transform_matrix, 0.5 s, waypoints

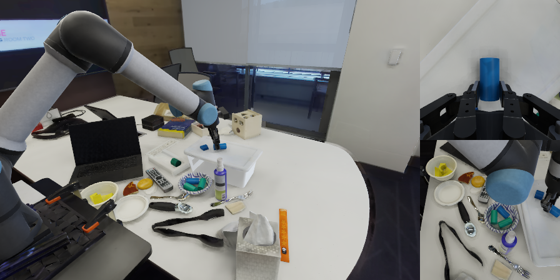R 739 -181 154, 13 -13 -98, -71 -70 0, 27. Camera -47 -660 653, 74 49 -46, 53 -85 -4
matrix: 0.692 -0.710 0.129 0.739 -0.698 -0.704 -0.131 -0.181 0.184 0.001 -0.983 0.154; gripper: 0.027

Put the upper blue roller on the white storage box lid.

matrix: 0.692 -0.710 0.127 0.738 -0.698 -0.704 -0.132 -0.182 0.183 0.002 -0.983 0.153; gripper: 0.038
